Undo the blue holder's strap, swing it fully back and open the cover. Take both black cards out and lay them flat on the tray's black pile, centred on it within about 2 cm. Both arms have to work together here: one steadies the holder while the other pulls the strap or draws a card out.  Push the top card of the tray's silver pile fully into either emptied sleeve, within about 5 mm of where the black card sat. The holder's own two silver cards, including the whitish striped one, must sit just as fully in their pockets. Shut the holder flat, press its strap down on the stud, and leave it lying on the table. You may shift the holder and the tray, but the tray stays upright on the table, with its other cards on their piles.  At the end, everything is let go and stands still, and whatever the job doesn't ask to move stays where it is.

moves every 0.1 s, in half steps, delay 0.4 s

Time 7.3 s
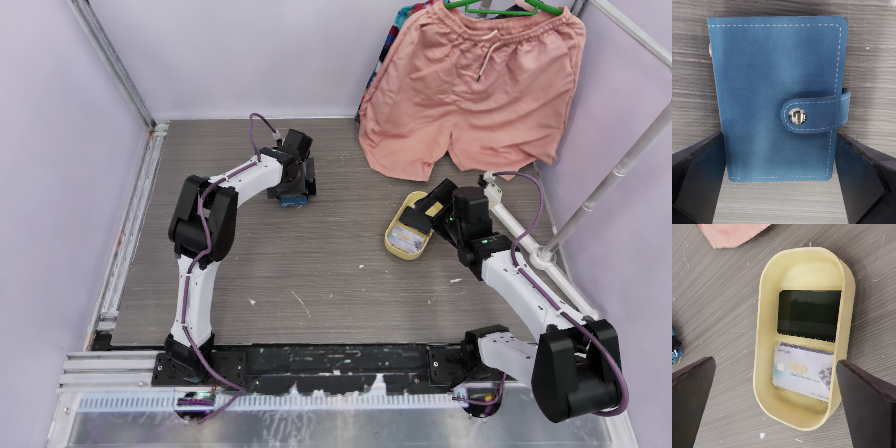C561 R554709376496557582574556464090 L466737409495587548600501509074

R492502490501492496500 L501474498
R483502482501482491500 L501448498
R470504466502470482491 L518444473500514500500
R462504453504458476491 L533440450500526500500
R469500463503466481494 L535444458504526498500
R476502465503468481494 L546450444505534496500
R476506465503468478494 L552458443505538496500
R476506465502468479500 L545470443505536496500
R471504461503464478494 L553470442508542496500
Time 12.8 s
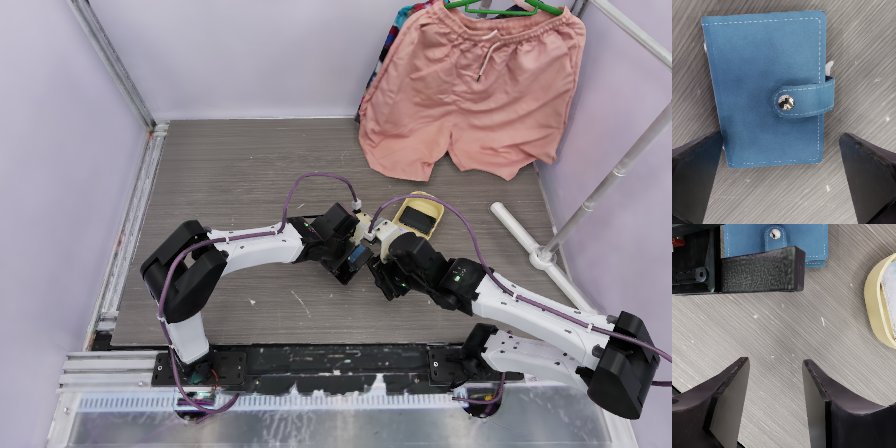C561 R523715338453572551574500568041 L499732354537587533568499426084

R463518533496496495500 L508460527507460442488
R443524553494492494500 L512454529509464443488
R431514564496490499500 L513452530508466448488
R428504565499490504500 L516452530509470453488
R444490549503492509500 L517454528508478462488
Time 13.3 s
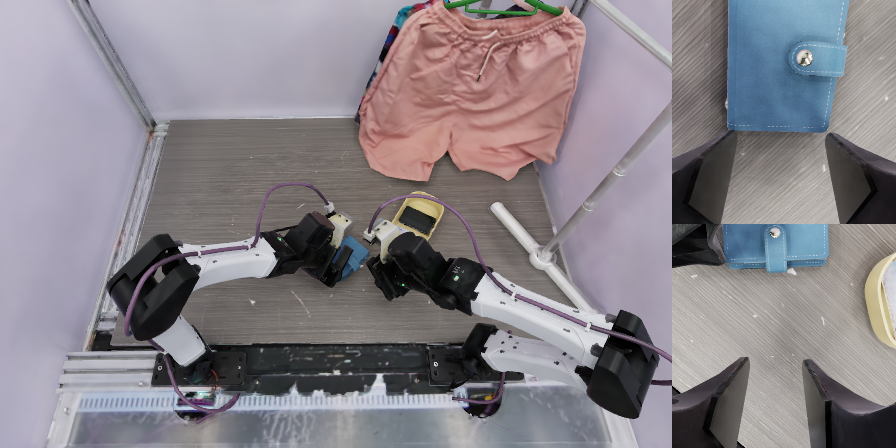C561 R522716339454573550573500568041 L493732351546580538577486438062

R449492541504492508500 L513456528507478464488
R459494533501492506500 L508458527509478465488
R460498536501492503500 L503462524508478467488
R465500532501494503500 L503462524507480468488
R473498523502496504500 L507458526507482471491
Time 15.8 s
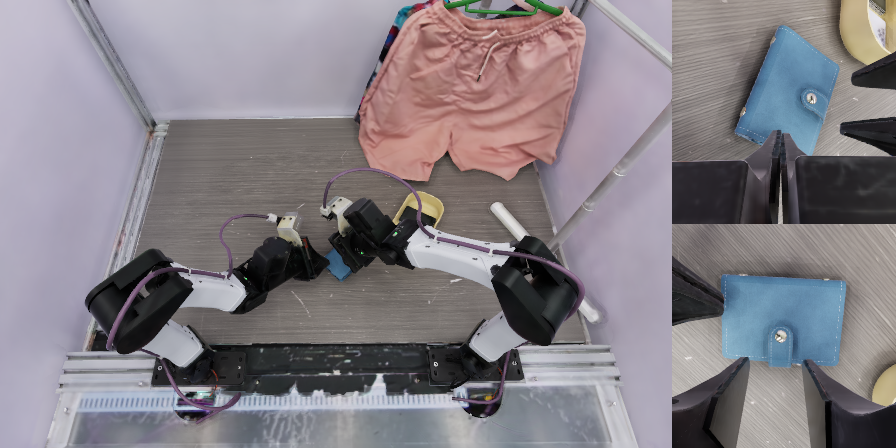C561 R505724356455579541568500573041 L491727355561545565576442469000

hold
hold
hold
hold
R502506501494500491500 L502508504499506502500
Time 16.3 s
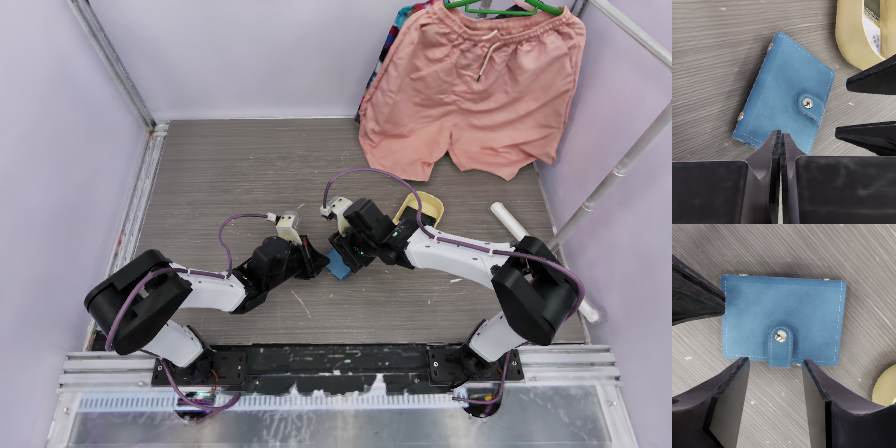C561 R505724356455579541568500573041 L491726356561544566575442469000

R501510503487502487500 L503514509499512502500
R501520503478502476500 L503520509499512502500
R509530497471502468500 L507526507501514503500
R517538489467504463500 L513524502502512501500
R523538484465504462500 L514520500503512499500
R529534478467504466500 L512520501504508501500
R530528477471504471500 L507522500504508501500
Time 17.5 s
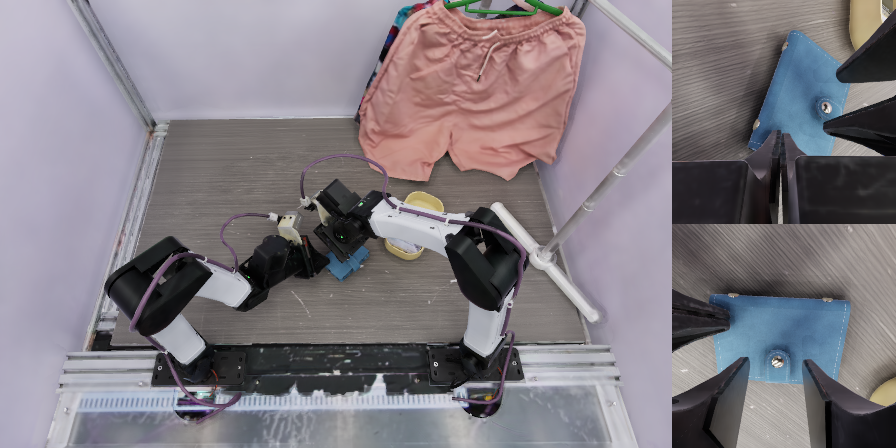C561 R502729360474593525568500573041 L491731358563543564574441467000

R517530482493504493500 L500514493499506504500
R517534482493504493500 L500514493499506504500
R519536482493504493500 L500514493498504503500
R520534480493504493500 L497514493497504505500
R522530478493502493500 L496512492495502504500
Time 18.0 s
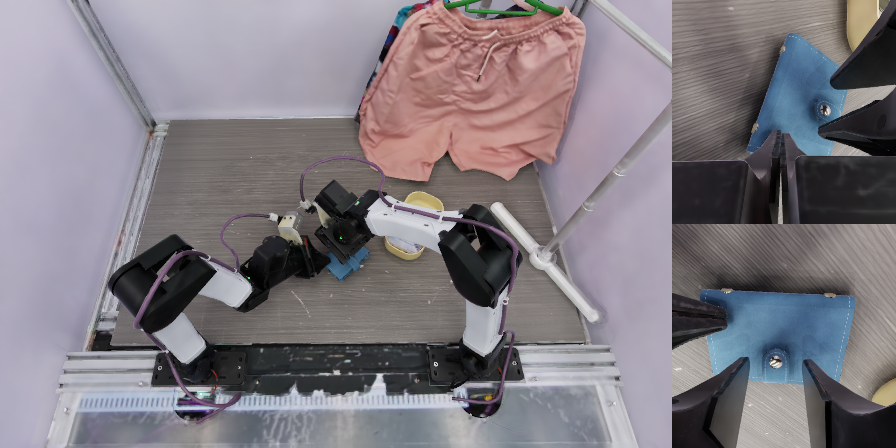C561 R502730359475594523568500573041 L491731358564543564573441466000

R522528478491504492500 L496512492495502504500
R523526477491504492500 L496512492495500504500
R523526477491502492500 L496512492495500504500
R523524477491504492500 L494512494495500504500
R520522480493504493500 L494512494495500504500
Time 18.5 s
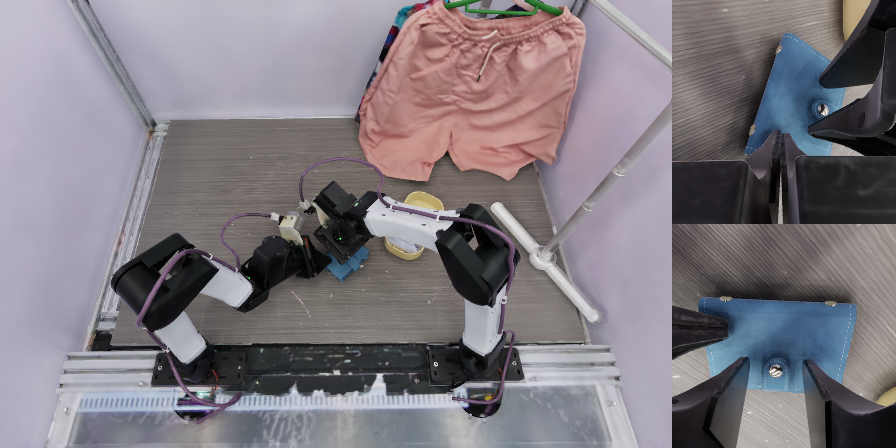C561 R502732360475594523568500573041 L492731358565542564573442464000

R514514486494502494500 L496512495495500504500
R512510489496502495500 L496512495
R511510488 L496512495
R509510489 L496512495
R511508491 L496512495
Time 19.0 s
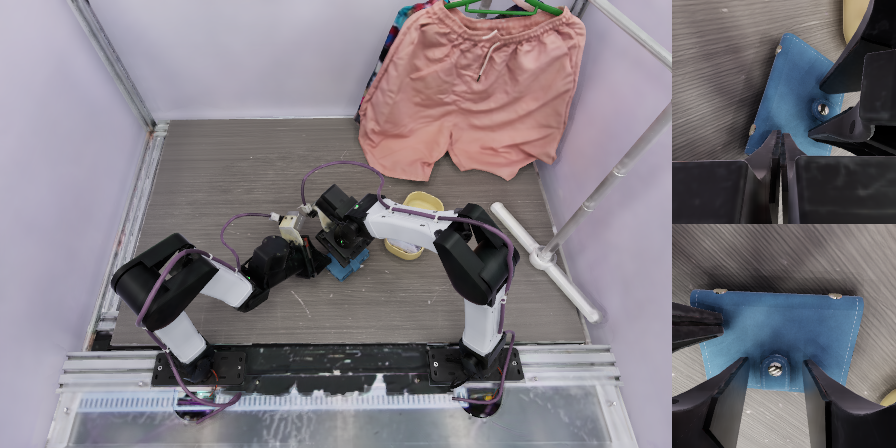C561 R503734358477595522569500573041 L492731358565542563573442464000

R509508489 L496510495
R509508489 L496510495
R509508489 L498508496
R511508491 L498508496
R509508489 L498508496
R509508489 L498506496
R509508489 L498506496
R509508489 L498506496
R509508489 L498506496
R511508491 L498506496
R509508489 L498506496
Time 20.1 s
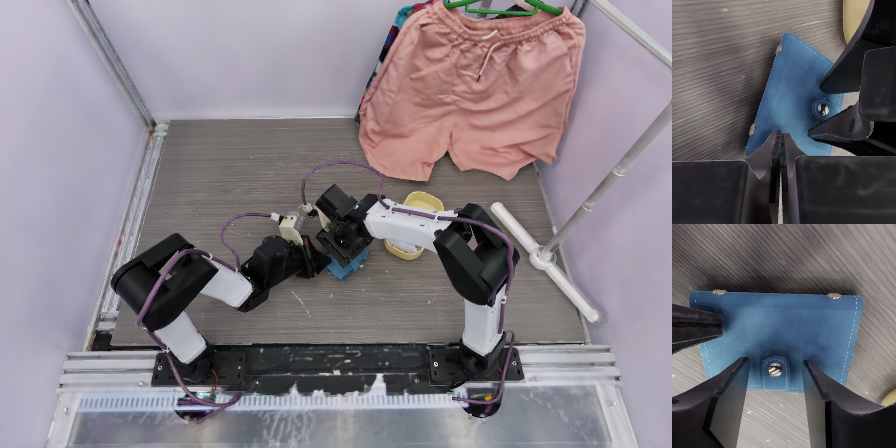C561 R503734359477595522570500572041 L492731358565542563573442464000

R509508489 L498506496
R509508489 L497506498
R509508489496500495483 L497506498
R509508489496500495483 L497506498
R509508487495498497488 L498506496
R508508488495498497500 L498506496
R508508488495498497500 L497506498
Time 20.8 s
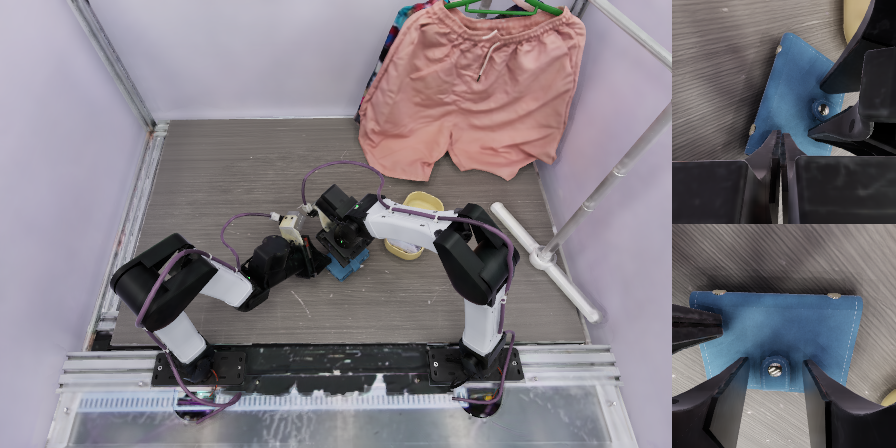C561 R503734359477595522570500572039 L492731358565542563573442464000

R508508488495498497500 L497506498
R508508488495498497484 L497506498
R508508488495498497484 L498506496
R508508488495496497487 L498506496
R509508489496498495491 L497506498
R509508489495498497491 L497506498
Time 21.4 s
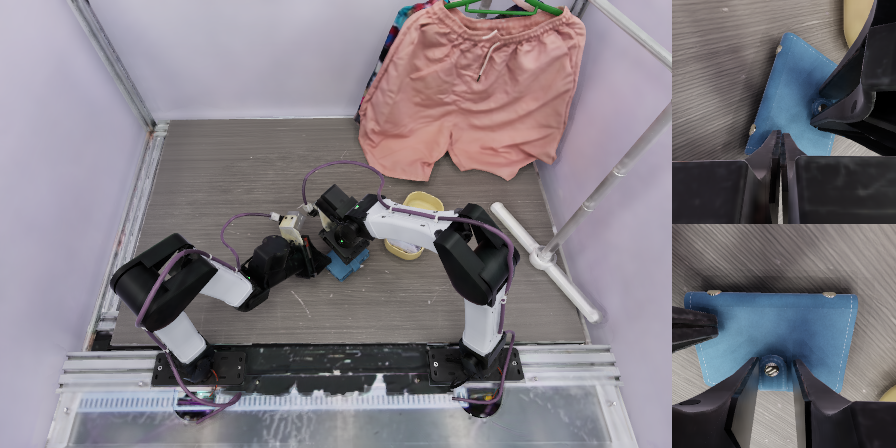C561 R503734359478595523570499571025 L492731358565542563573442464000

R509508489495498497491 L497506498
R509508489496496495490 L498506496
R509508489496496495490 L498506496
R509508489496498495490 L498506496
R509508489495496497490 L497504498
R509508489496496495490 L497504498
R509508489496496495490 L497504498
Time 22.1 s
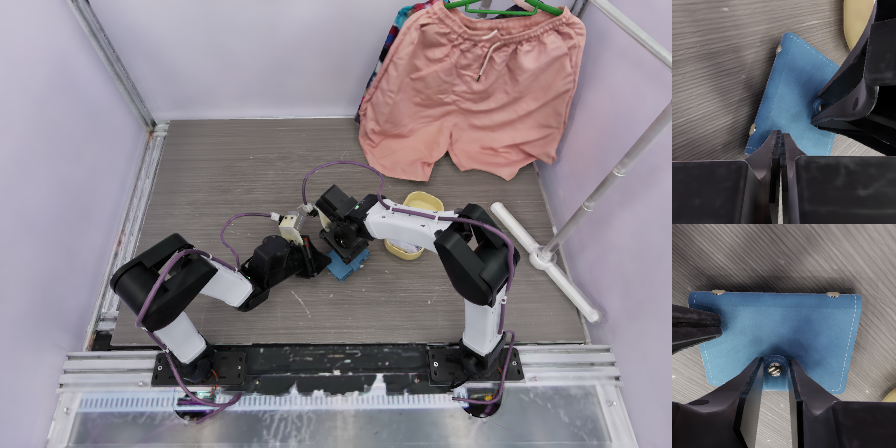C561 R503734359477595523570500571020 L492731358565542563573441464000

R509508489496498495490 L499504497
R509508489496496495490 L499504497
R509508489496496495490 L499504497
R509508489496496495490 L497506498
R509508489495496497490 L497504498
R509508489496496495490 L497504498
R509508489496496495490 L498504499
R508504491503498502490 L497504498
R507502493509496508490 L497504498
R504496493518496519490 L499504497
R501490498526496527490 L499504497
R501486498531496530490 L498506496
R501484498534496532490 L497504498
R502482497536496533490 L497504498
R502482497536496533490 L497504498
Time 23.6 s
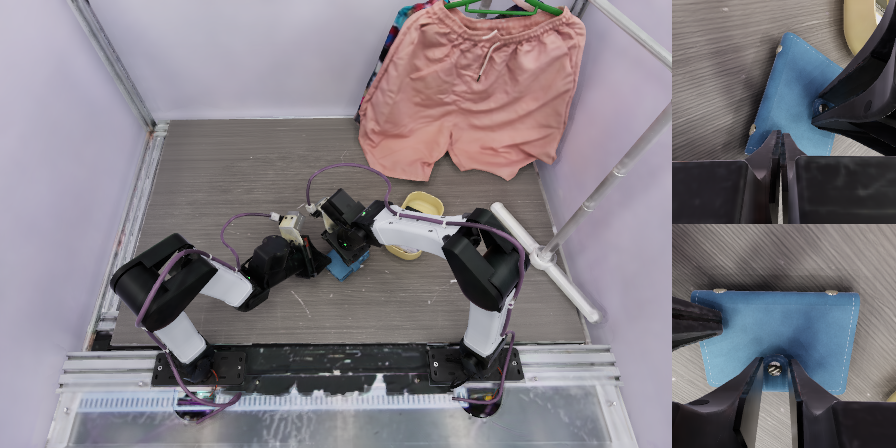C561 R503734358470591529571501571020 L492731358565542563573441464000

R502484497537496532490 L497504498
R502484497535496530490 L497504498
R502486497532498528490 L497504498
R501488498528498523490 L497506498
R500492500522498517490 L499504497
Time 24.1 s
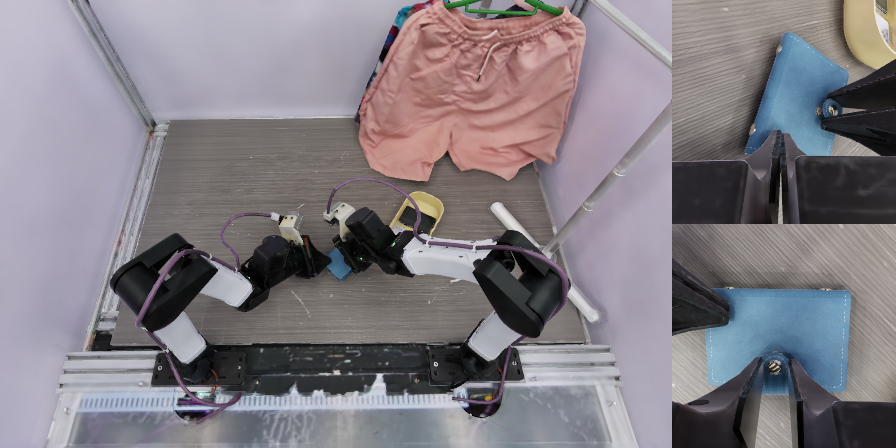C561 R504731358451573547570502571020 L492731358565542563573441464000

R500494500517498511490 L499504497
R499496502511498505509 L498506496
R499498502507498500500 L497504498
L497504498
L497504498
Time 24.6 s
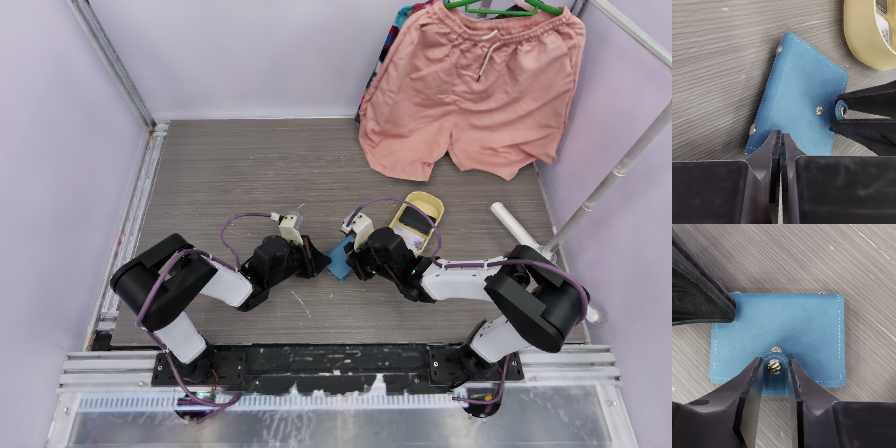C561 R505730357439554558570502571020 L492731358565542563573441464000

L497504498
R508500496 L497506498
R515500488 L497506498
R525500481 L499504497
R531502475 L499504497
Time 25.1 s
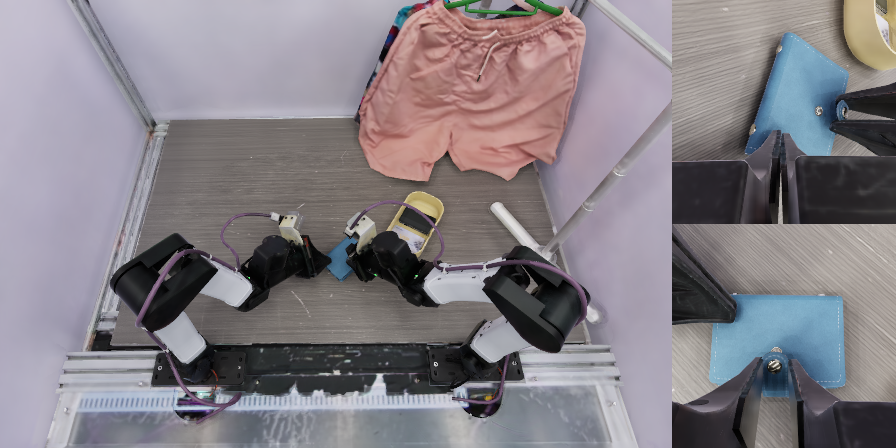C561 R505729357438551559570502571020 L492731358565542563573441464000

R527504477 L499504497
R525508481 L497504498
R522508481 L497504498
R526510479496502495500 L496506499
R525510481496502495500 L497504498
R524508482496502495524 L497504498
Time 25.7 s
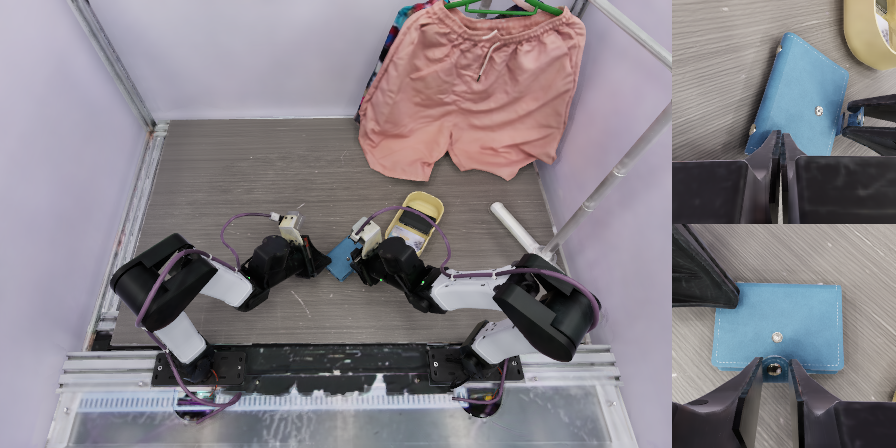C561 R507729354437549560569501572020 L492731358565542563573441464000

R524508482496502495524 L499504497
R519496486499502497518 L498504499
R498464503509500508500 L497506498
R483450515513500513500 L496504499
R482454517512500515500 L497506498
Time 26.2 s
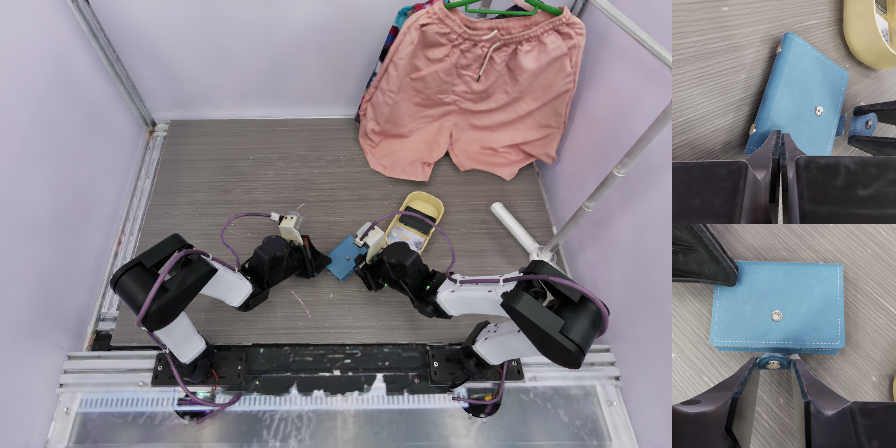C561 R513734349440556557569500572043 L492731358565542563573441464000

R482456517513500513500 L498504499
R479456517512500515500 L498504499
R477454516512500515500 L498504499
R479456517512500515500 L498504499
R482462517511500512500 L498504499
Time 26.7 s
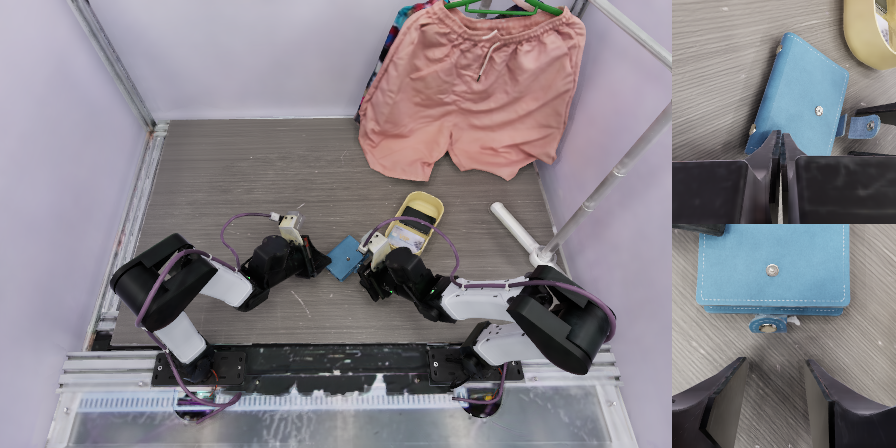C561 R515735347442558557570500572043 L492731358565542563573441464000

R484472513508500510500 L498504499
R488480511506500506500 L498504499
R490486508 L498504499
R491490506 L498506499
R494490506 L498506499
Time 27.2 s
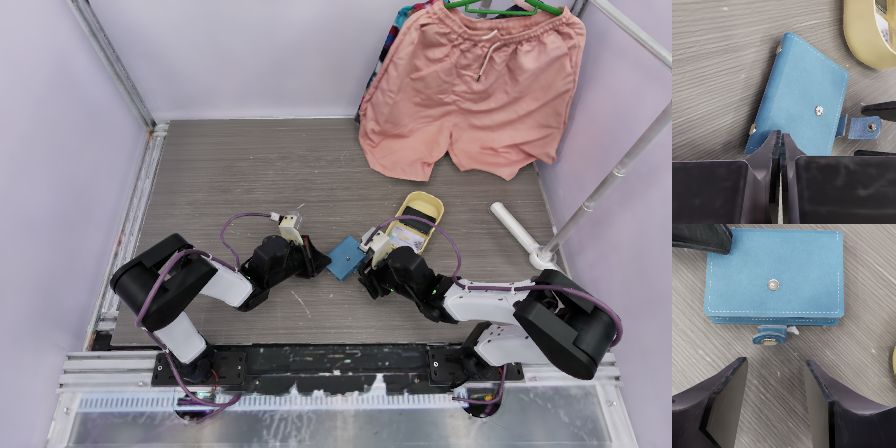C561 R514731349439553559570500572043 L492731358565542563573441464000

R494492506 L499504497
R496496502 L498504499
L498504499
L496506499
R501504498 L498504499
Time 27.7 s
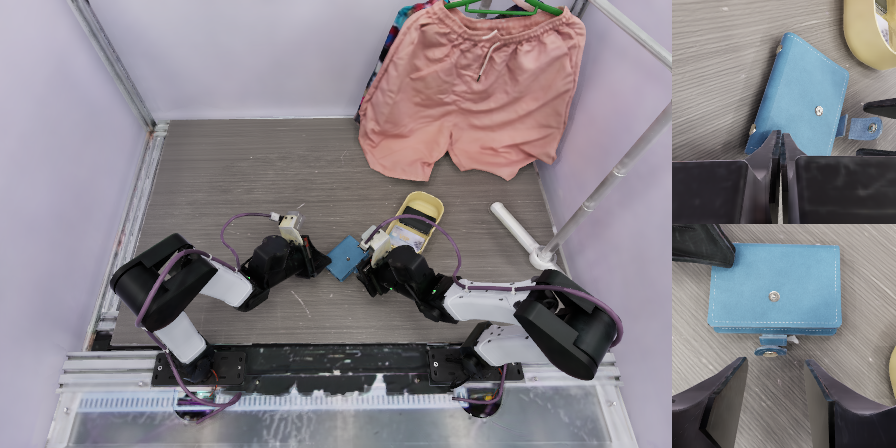C561 R513730349438552560570500572043 L492731358565542563573441464000

R503504499 L498504499
R503504499 L498504499
L498506499
L498506499
L498504499
R501504498 L498504499
L499504497
L498504499
L498504499
L497504501
L498504499
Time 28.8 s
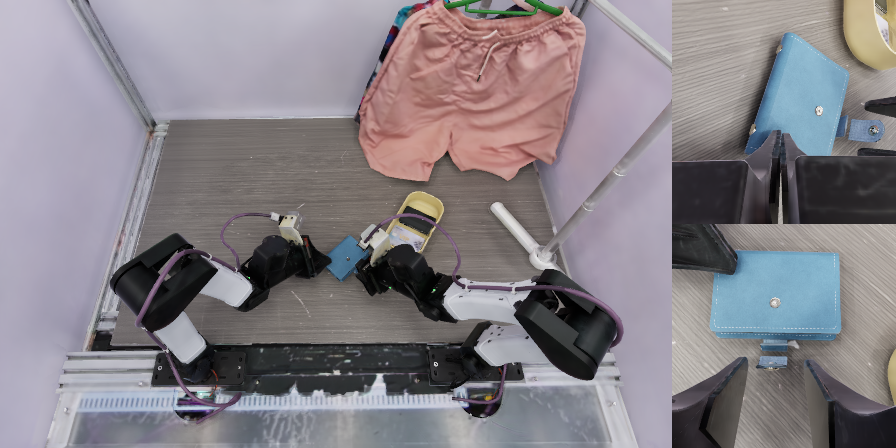C561 R513729350438551560570500572043 L492731358565542563573441464000

L498504499
L498504499
L498506499
L498504499
L498504499
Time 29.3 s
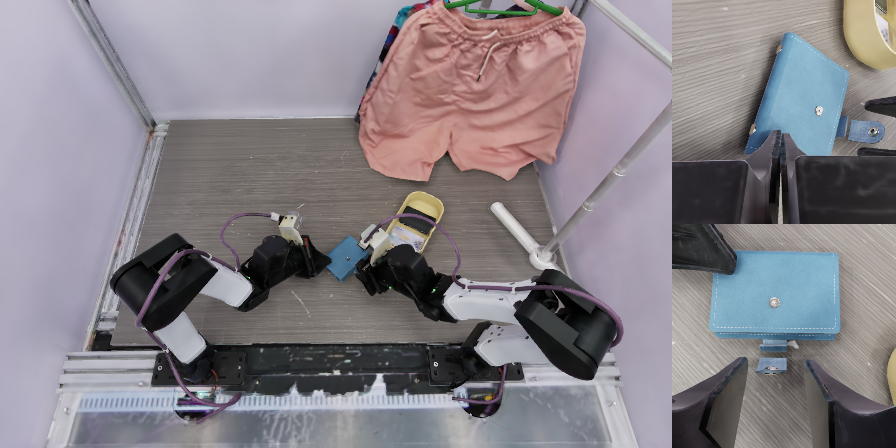C561 R513729350438551560570500572043 L492731358565542563573441464000

L498506499
L498504499
L498504499
L498504499
L498504499
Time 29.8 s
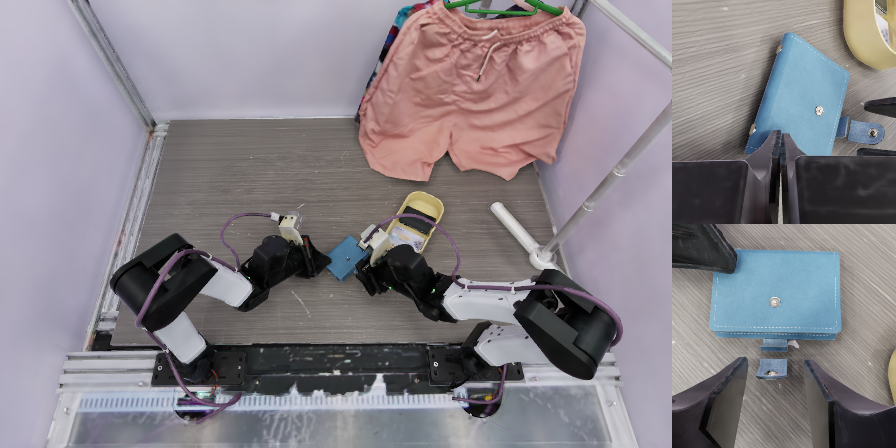C561 R513730350438551560570500572043 L492731358565542563573441464000

L498506499
L498504499
L497504501
L498506499
L498504499
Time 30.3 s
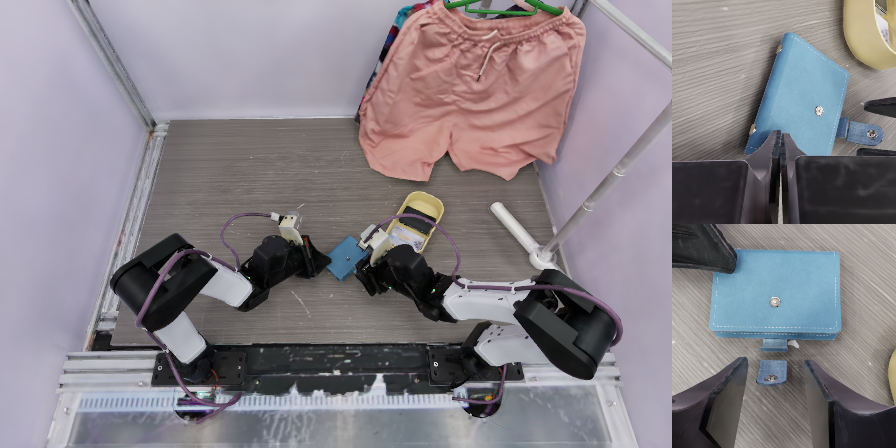C561 R513730350438551560570500572043 L492731358565542563573441464000

L498504499
L496506499
L496506499
L498506499
L498504499
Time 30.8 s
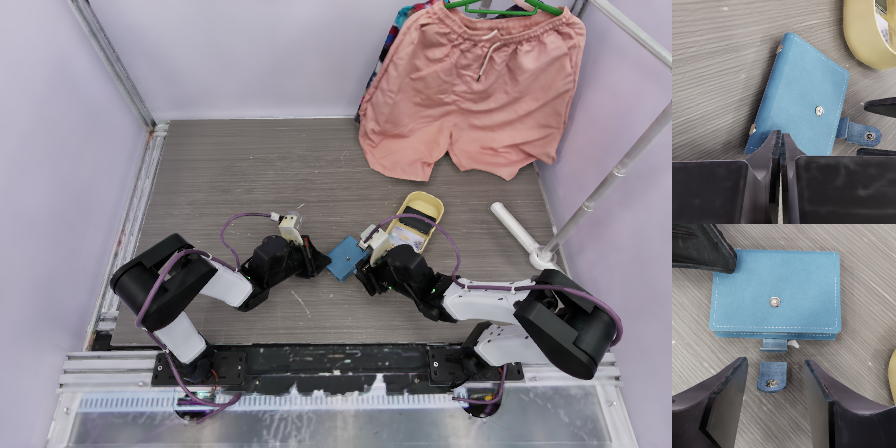C561 R513730350438551560570500572043 L492731358565542563573441464000

L498504499
L498504499
L498506499
L498506499
L497506501
L498504499
L498504499
L498504499
L497506501
L497506501
L498506499
L498504499
L498506499
L497506501
L498504499
L498504499
R498498499506496494500 L498506499
R497496498512492489500 L497506501
R495494497520484480500 L497504501
R494492498529478471500 L498504499
R494488501534476467500 L498506499
R492482504538474465500 L498506499
R492478509539474466505 L497482501
R491474511542474466505 L498456499
R488470511544474467506 L493430503
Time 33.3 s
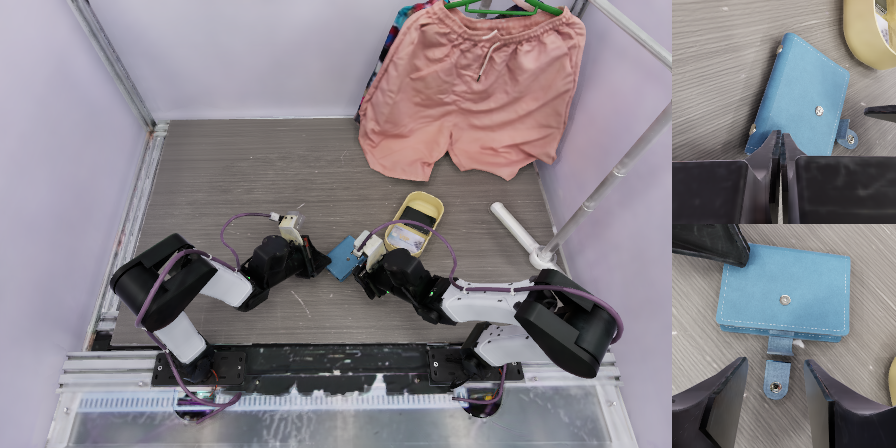C561 R511730347438552559562486577043 L492731358565542563573441464000

R486470510544474467500 L494404513
R487470513540476469500 L480406544512500493500
R487470513538478472500 L478392584524500482500
R488474514528486480500 L497386594534500474500
R489476512523488484500 L508386592539504473500
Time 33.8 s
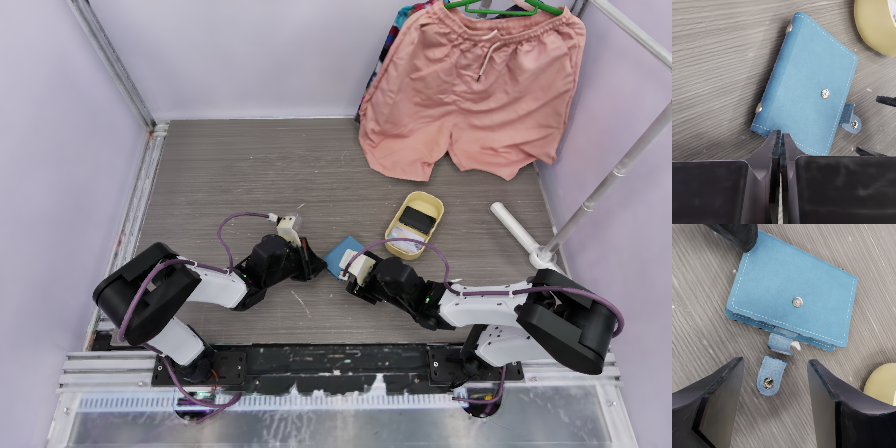C561 R511729346439553559545462581049 L488733354562552559577444469000

R491478513517492489500 L533380580546508471500
R491480513513494494500 L542374581549506470500
R491482511508496498500 L546372586552504469500
R491482511507498500500 L548374583550502471500
R489482509 L547372584552502472500
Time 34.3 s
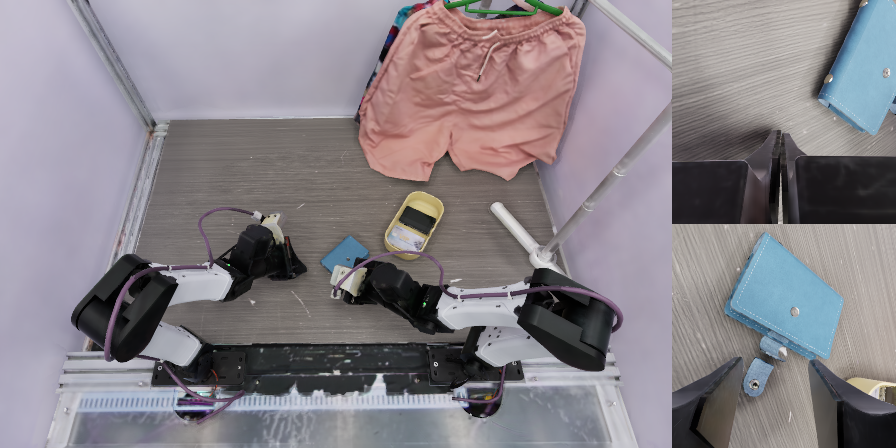C561 R510728346439552560528443577050 L476736353557565551581446479000

R490482508 L546374586552500472500
R490484508 L544378582550500471500
R491486503511494495500 L512396587545500475500
R492488502515490488500 L480422588536498478500
R492492497518486483500 L458444585530500484500
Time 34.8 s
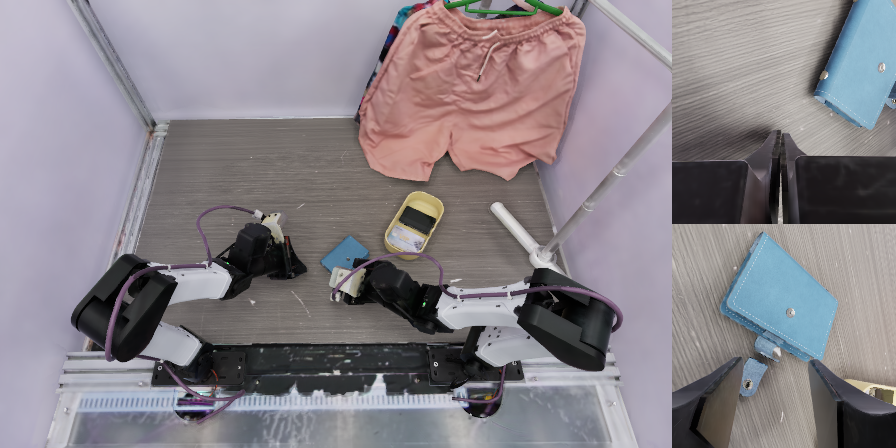C561 R509727347439552561525440576050 L478733355559562552580445476000

R494492498523484479500 L452458579525504488500
R494492498525482476500 L455468571522508488500
R496492499524484478500 L463472562521510490500
R494490501527482477506 L465476556520510492500
R494488501527482477506 L471478551519510493500
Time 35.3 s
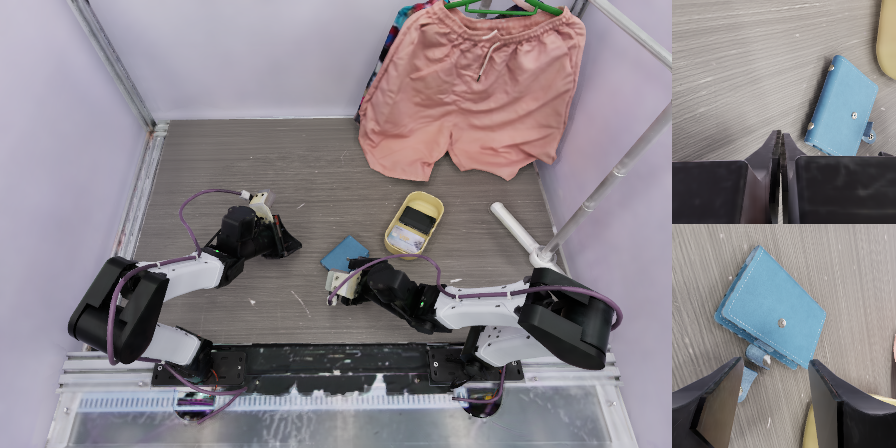C561 R508725347439550561519434573050 L472725367560553560577442474000

R494488501523484479500 L480478544518510495500
R493488500526482479500 L485482538517508497500
R490486501530480477500 L488484533517508497500
R490488501533476472500 L494484527517506497500
R490488501534476470500 L499484523515506496500
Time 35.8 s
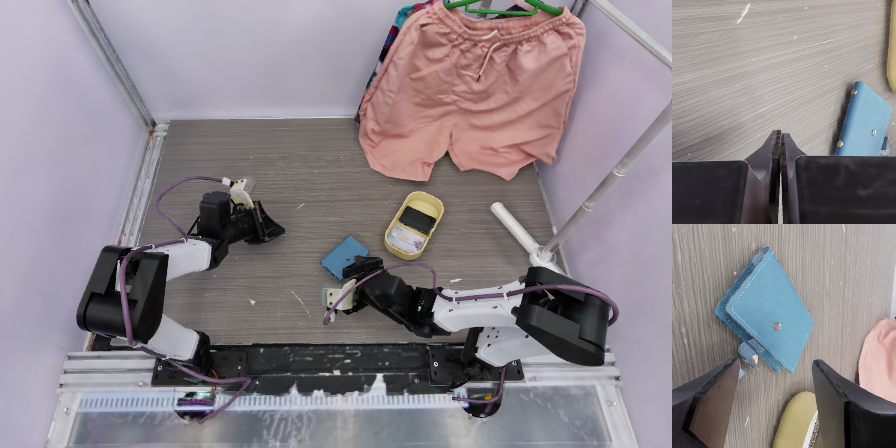C561 R507724346439551561498422563055 L461724377562549561575440472000

R492490502533478472500 L507484519515504496500
R494492501531478475500 L508482520517504497500
R492498504525484481500 L507484522516502498500
R491504506518488488500 L507484522516502498500
R495508504512494493500 L507482522516502498500
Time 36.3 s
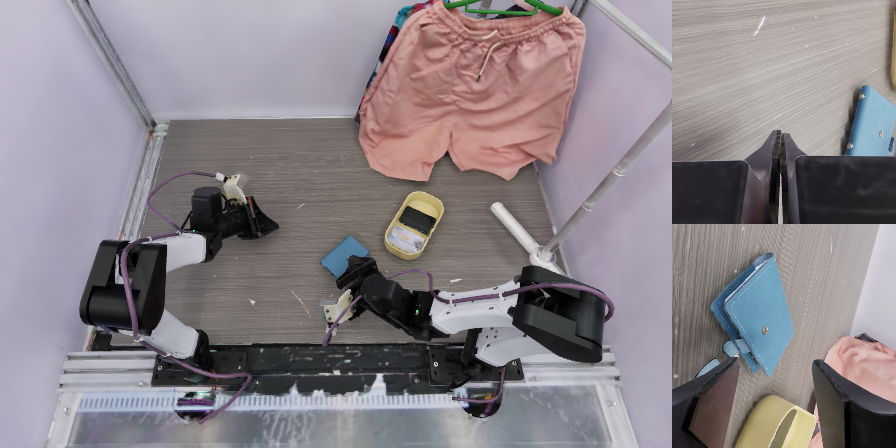C561 R505723346439550561478415548055 L459724378563549560574440470000

R498510503507496497500 L506478521517502497500
R499508504 L506476521516502498500
R498514506 L503480517514500497500
R501520506 L502486511508500498500
R502516504 L501494506
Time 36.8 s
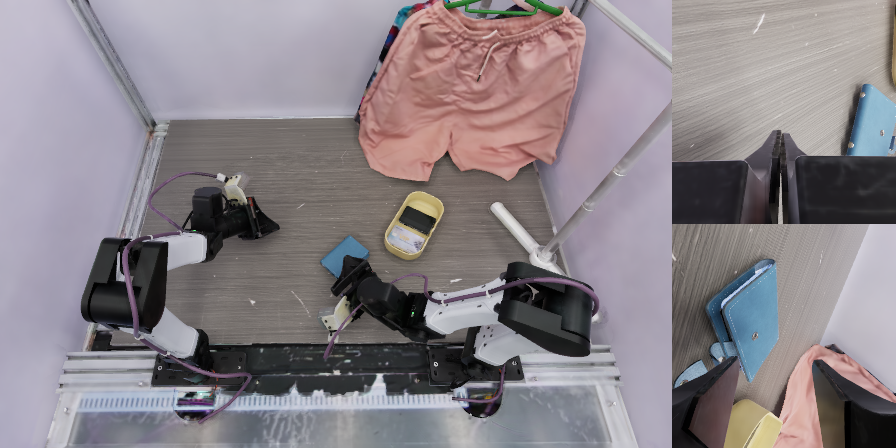C561 R503723346439550561465413535055 L459724378564549560574440470000

R503508502
R506504502
R507506500 L499504497
R510508499 L498504496
R510508499 L499504497
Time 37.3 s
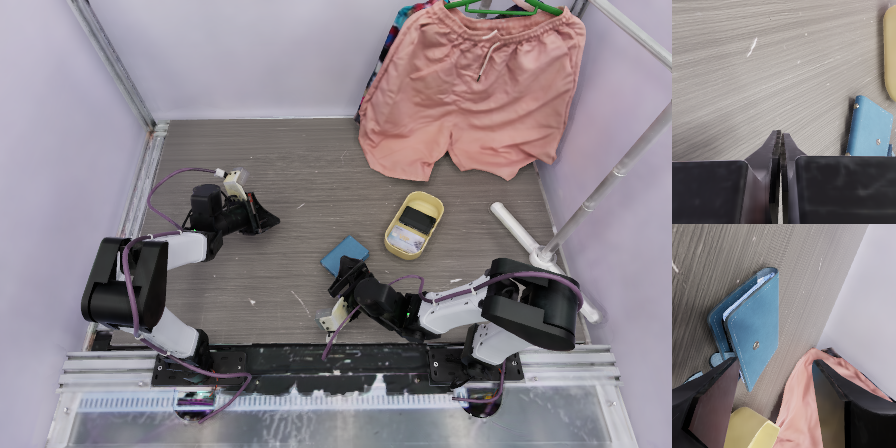C561 R501725347438549562464413533055 L459721381565543563573441465000

R510510499 L499504497
R509512497 L499504497
R508512496 L499504497
R503508495 L499504497
R501504498 L499504497
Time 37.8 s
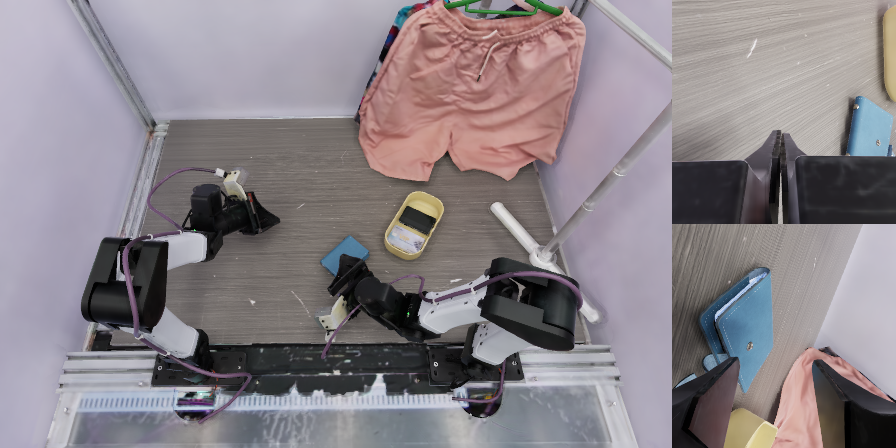C561 R501724348438548562465412533055 L459721381565543563573441465000

R501500498 L499504497
L499504497
R500508500 L499504497
R499516502
R498522503
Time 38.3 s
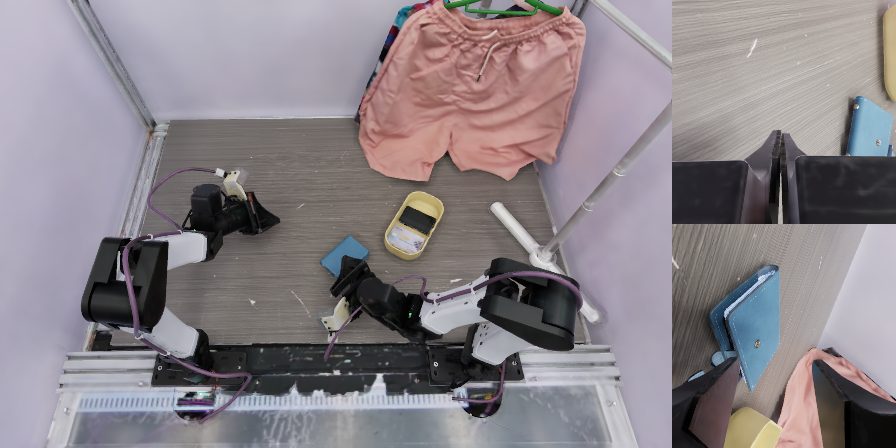C561 R502725347438549561465413533055 L459721381565543563573441465000

R497526505
R492512509
R484502513
R480488516
R476480518
R474464521
R470452523
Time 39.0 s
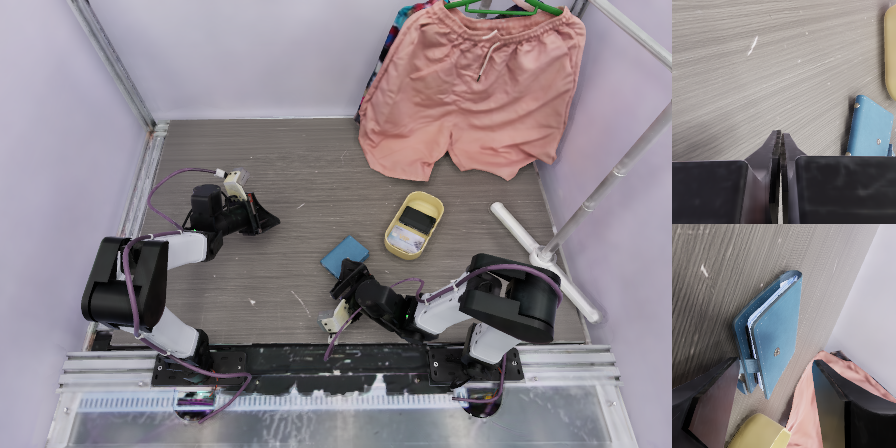C561 R502731348439551561463414535055 L459722381565544562573441466000

R471446529
R475436531
R476434537
R476434539
R475440541
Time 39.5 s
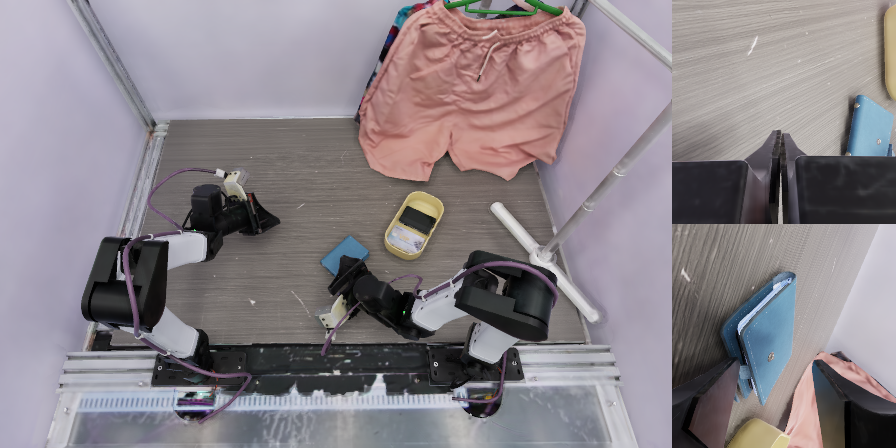C561 R501729350439551561464414536055 L459722381565544562573441466000

R474444543
R470448545
R467450546
R463458545
R461470544
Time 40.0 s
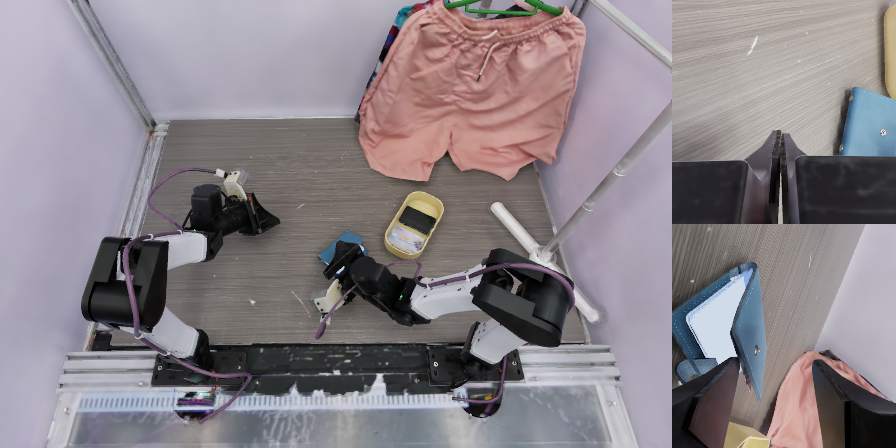C561 R498722357439550561465413536055 L459722381565544562573441466000

R458484542
R456496541
R456502541
R456502538
R464492529
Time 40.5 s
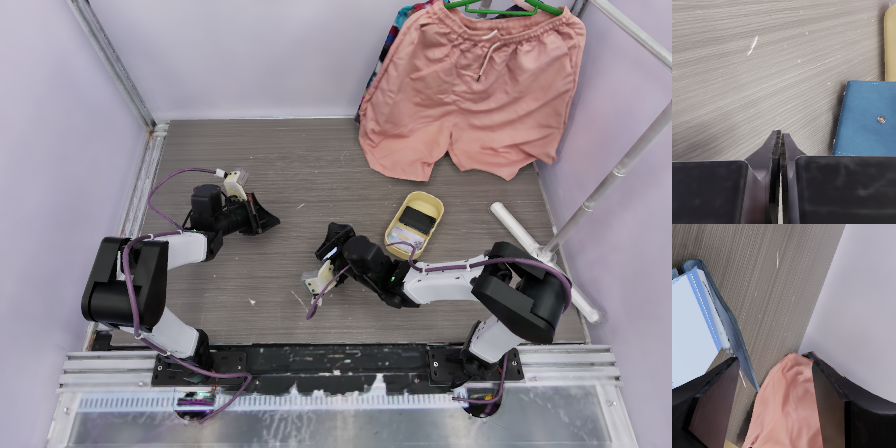C561 R494715365438547563467412534055 L459722381565544562573441466000

R466492526
R469490525
R468492527
R471488526
R470484523504498505500
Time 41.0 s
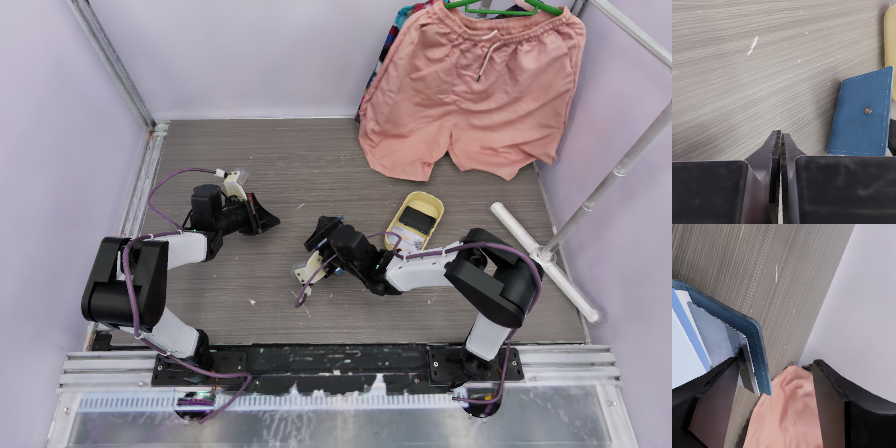C561 R488719371439550561465414536055 L459722381565544562573441466000

R470480523506498506500
R470480523506498506500
R470484523506498506500
R474480521506498506500
R476476518506498506500
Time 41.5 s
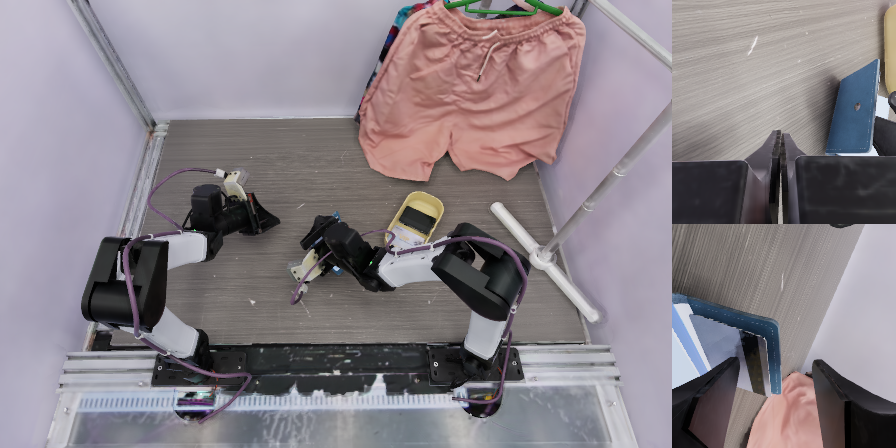C561 R486722373440552560463415537055 L459722381565544562573441466000

R478472514506498506500
R478470514506498506500
R479470513506498506500
R481472514506498506500
R485478512505500503500
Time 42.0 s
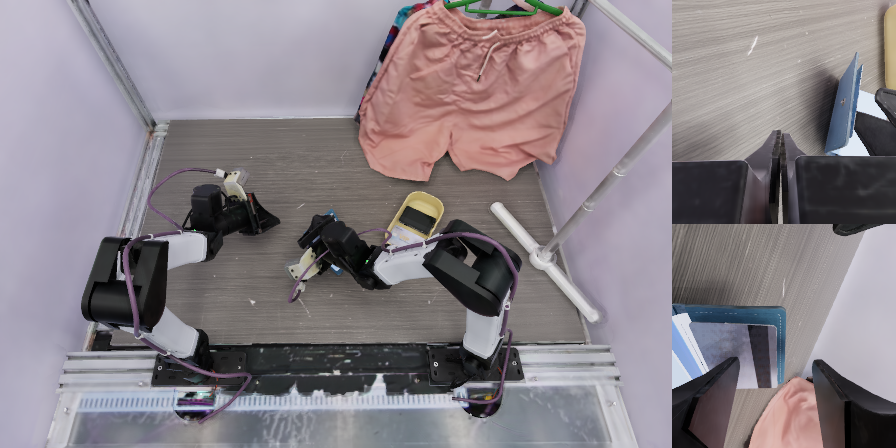C561 R485724374440552560463415537055 L459722381565544562573441466000

R491488506
R496498502
R501504498
R501506498
R501504498
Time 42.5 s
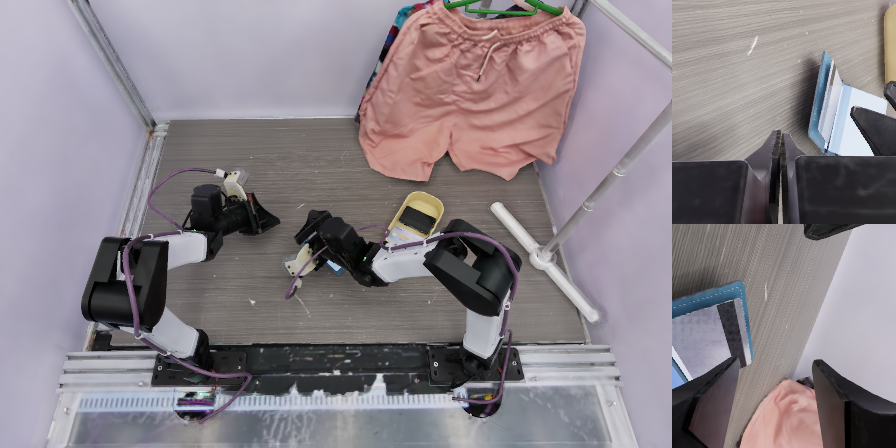C561 R482720376438549561465413535055 L459722381565544562573441466000

R501504498
hold
hold
hold
R515490481
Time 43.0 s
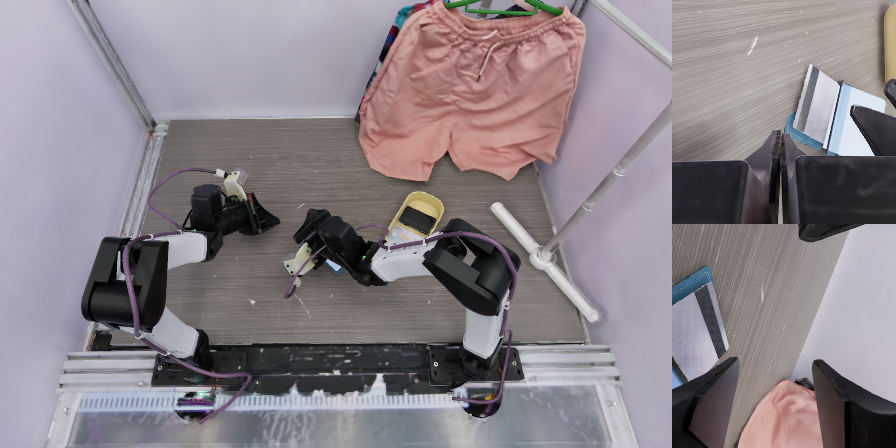C561 R482720376438549561465413534055 L459722381565544562573441466000

R529478464
R548474443
R563470424
R561474423
R563490424
R565506423496506502500
R565516428497506501500
R560518434496506502500
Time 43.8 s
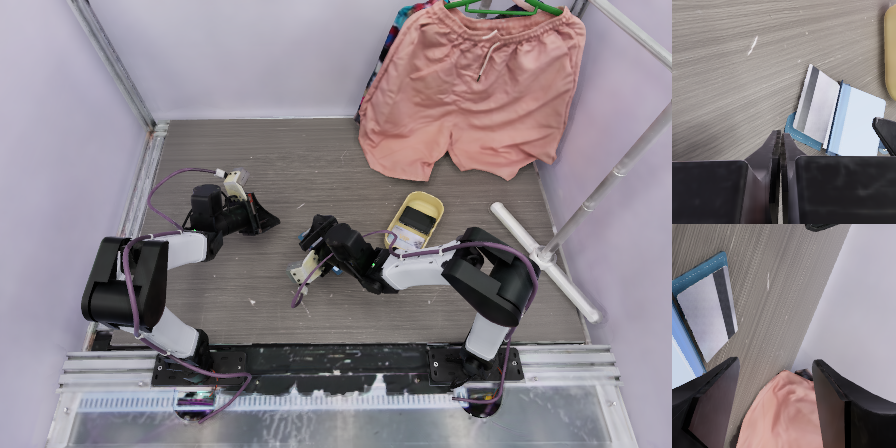C561 R487717369438549561464413533055 L459722381565544562573441466000

R551516448498508503500
R544516459498508503500
R534522474498508503500
R525524488498508506500
R521526494498508506500
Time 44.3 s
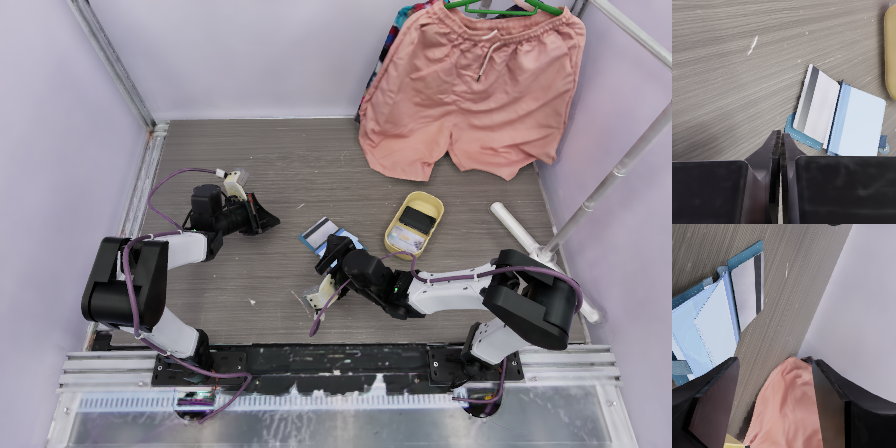C561 R496717355437549560462413532055 L459722381565544562573441466000

R516528494498506506500
R514526493497504505500
R514524493497504505500
R512522493497504505500
R512528493498504503500
